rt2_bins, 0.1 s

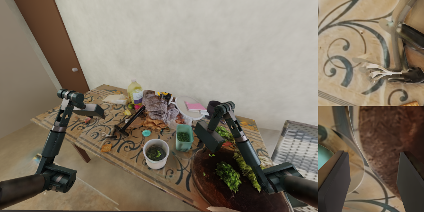R 480 -266 100, -1 4 -100, -91 -41 -1, 33. L 652 407 179, 47 -3 -88, -7 -100 0, 80. Base. Camera 100 -2 673, 81 -1 -58, 0 -100 2

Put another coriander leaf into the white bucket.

0 124 113 119 125 128 130 151 128 128 128 128 128 128 0 128 128 127
